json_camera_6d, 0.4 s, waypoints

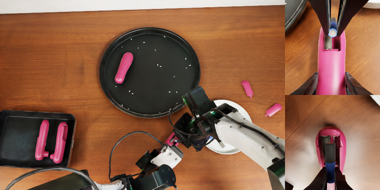R 112 137 883, -38 37 85, 69 72 -1, 9. L 68 184 887, 40 -39 83, 75 66 -5, 31. Camera 925, -3 -37 -93
{"right": {"position": [0.112, 0.137, 0.883], "rotation": [0.614, -0.585, 0.529, 0.692, 0.722, -0.005], "gripper": 0.009}, "left": {"position": [0.068, 0.184, 0.887], "rotation": [0.533, -0.640, -0.554, 0.746, 0.665, -0.050], "gripper": 0.031}}

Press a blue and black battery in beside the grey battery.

{"right": {"position": [0.116, 0.141, 0.891], "rotation": [0.625, -0.578, 0.525, 0.698, 0.715, -0.043], "gripper": 0.000}, "left": {"position": [0.064, 0.185, 0.889], "rotation": [0.530, -0.646, -0.549, 0.753, 0.657, -0.046], "gripper": 0.017}}
